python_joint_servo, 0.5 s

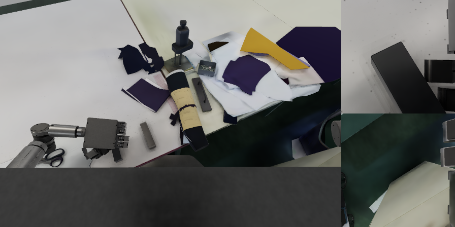R joints 158 -66 63 32 -26 -97 -101, 379 -799 264, 8 40 -91, 81 51 30, 64, tips -106 -38 151, -135 -104 151, -114 -126 153, -51 -80 41, -35 -101 42. L joints -90 -60 -82 64 -107 -89 -45, 255 287 44, 20 17 -96, 62 -78 -1, 28, tips -109 53 144, -120 100 136, -88 107 136, -47 84 40, -29 104 40. Torso joints 14. Base. Head 0 61. Camera 38 2 763, 48 0 -88, 0 -100 -1
right.servo_j([2.765, -1.151, 1.104, 0.554, -0.452, -1.698, -1.768])
right.gripper.move(0.064)
right.move_thumb(-0.106, -0.038, 0.151)
right.move_index(-0.135, -0.104, 0.151)
right.move_middle(-0.114, -0.126, 0.153)
right.move_ring(-0.051, -0.080, 0.041)
right.move_little(-0.035, -0.101, 0.042)
left.servo_j([-1.574, -1.045, -1.438, 1.115, -1.870, -1.552, -0.783])
left.gripper.move(0.028)
left.move_thumb(-0.109, 0.053, 0.144)
left.move_index(-0.120, 0.100, 0.136)
left.move_middle(-0.088, 0.107, 0.136)
left.move_ring(-0.047, 0.084, 0.040)
left.move_little(-0.029, 0.104, 0.040)
torso.move(0.014)
base.move(0.000, 0.000, 0.000)
head.move(0.000, 1.072)

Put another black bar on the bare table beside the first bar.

right.gripper.move(0.061)
right.move_middle(-0.115, -0.126, 0.153)
right.move_ring(-0.052, -0.080, 0.041)
right.move_little(-0.035, -0.101, 0.041)
left.servo_j([-1.605, -1.079, -1.424, 0.987, -1.846, -1.565, -0.688])
left.gripper.move(0.020)
left.move_thumb(-0.108, 0.052, 0.144)
left.move_index(-0.119, 0.099, 0.136)
